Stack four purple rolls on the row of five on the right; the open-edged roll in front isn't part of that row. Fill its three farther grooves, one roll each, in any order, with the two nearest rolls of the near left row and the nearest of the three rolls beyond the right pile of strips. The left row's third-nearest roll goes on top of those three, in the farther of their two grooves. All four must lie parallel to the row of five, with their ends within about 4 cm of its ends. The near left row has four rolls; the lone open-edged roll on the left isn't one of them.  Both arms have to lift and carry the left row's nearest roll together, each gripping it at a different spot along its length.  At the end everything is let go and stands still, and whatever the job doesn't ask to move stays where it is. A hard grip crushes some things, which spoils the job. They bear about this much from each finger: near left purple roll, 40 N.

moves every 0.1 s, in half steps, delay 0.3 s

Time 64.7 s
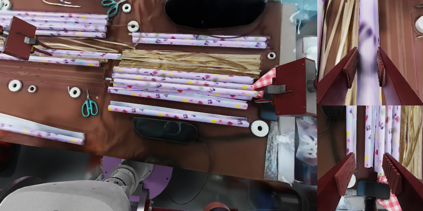C581 R581653284465594504510500599037e625602195 L360684351554584493491497400022e287616272 E500543

L753492499e663476568
L761490479e674474551
L759492457e679472533
L748492439502502502500e678474515
L729494423e666478498
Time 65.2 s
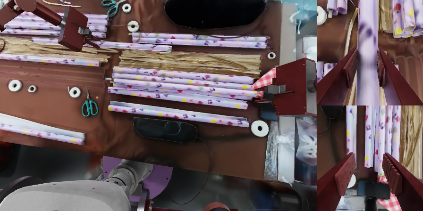C581 R581653284465594504510500599037e625602195 L425683355553584492491496400022e326611291 E500543

L710498410e655480482
L693498403504502500500e642482471
L667500405e624486465
L640502409504502500500e605490462
L608502422e582492466
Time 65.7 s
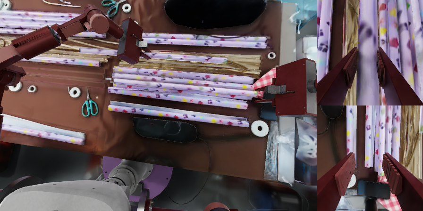C581 R581653284465594504510500599037e625602195 L484682335553585493491497400022e367605291 E500543

L576500440e558494474
L543500465502502498500e531496484
L517500489e510498495
hold
hold
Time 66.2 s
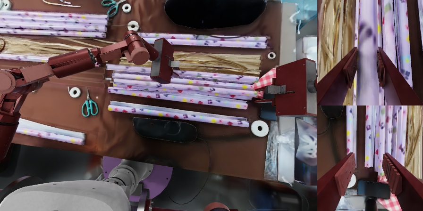C581 R581653284465594504510500599037e625602194 L510682316553584494489499401022e387604284 E500543

hold
hold
L500508498
L500518498
L500522498
L500520498
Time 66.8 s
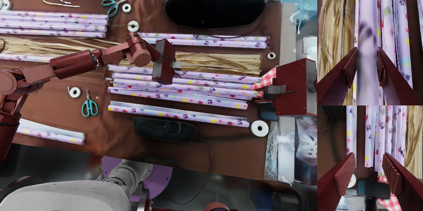C581 R581653284465594504510500599037e625602194 L510682317553584494490500401022e388604284 E500543

L500518500
L500518500
L498518500
L500518500
L500510500500500502514
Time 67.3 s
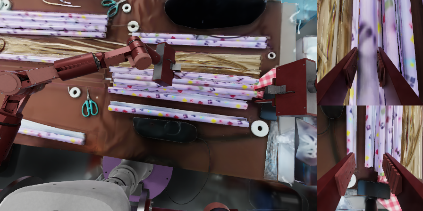C581 R581653284465594504510500599037e625602194 L510688316553584494490499401022e389606284 E500543

L500502500500500502512
hold
hold
hold
hold
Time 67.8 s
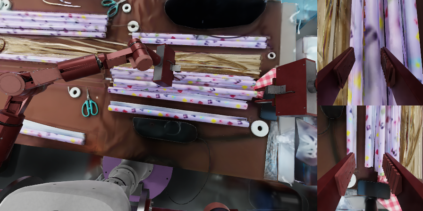C581 R581653284465594504510500599037e625602194 L510690317553585494490499401035e389608284 E500543

L500488500
L500476500
L500482502
L500480502
L500474500e490494505
L500470500e490492505
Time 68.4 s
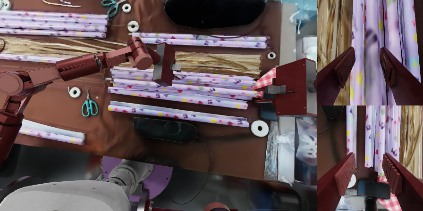C581 R581653284465594504510500599037e625602194 L510688317553585494489500401035e389606284 E500543

L500482500
L500482500
L500474500
L500470502
L500474502
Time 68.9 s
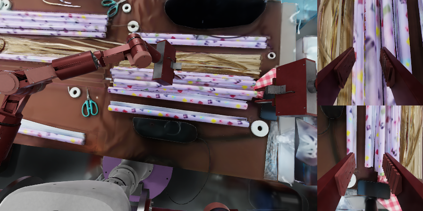C581 R581653284465594504510500599037e625602194 L510682316553585494489500401035e389604284 E500543

L500474500
L500472500
L500472500
L500484500
L500494500
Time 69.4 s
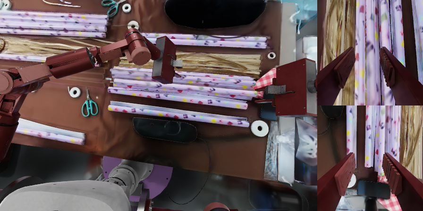C581 R581653284465594504510500599037e625602194 L510675316553585494489500401035e388601284 E500543

hold
hold
hold
hold
hold
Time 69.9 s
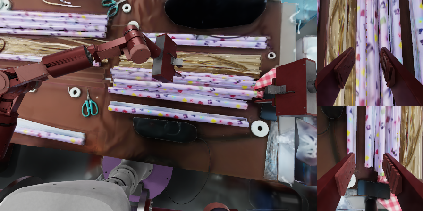C581 R581653284465594504510500599037e625602194 L510673316553585494489500401035e388600283 E500543

hold
hold
hold
hold
hold
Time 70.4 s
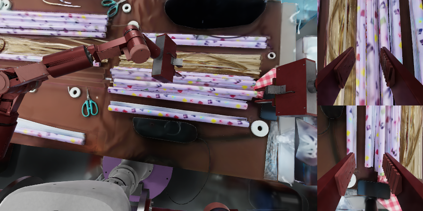C581 R581653284465594504510500599037e625602194 L510673316553585494489500401035e388600283 E500543

hold
hold
hold
hold
hold
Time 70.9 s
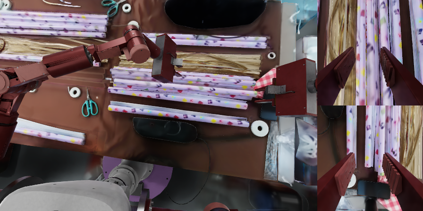C581 R581653284465594504510500599037e625602194 L510673316553585494489500401035e388600283 E500543

done
